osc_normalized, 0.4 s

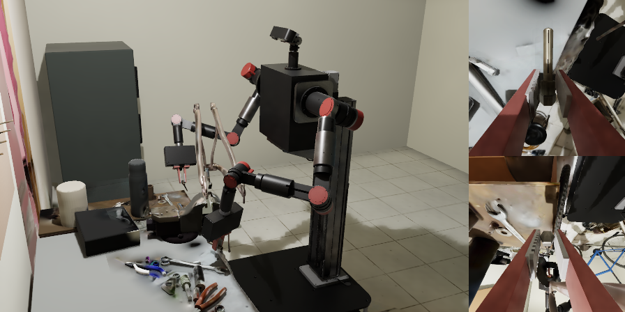R 415 -235 61, 7 56 -83, -100 3 -7, 16. L 427 310 29, 8 -29 -95, -91 -40 4, 17. Camera 864 1674 889, -32 -88 -34, -94 34 0

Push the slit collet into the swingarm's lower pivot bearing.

[-0.112, -0.321, 0.072, -0.289, -0.434, 0.437, 1.00, -0.417, -0.181, -0.020, -0.276, 0.197, 0.001, 1.00]
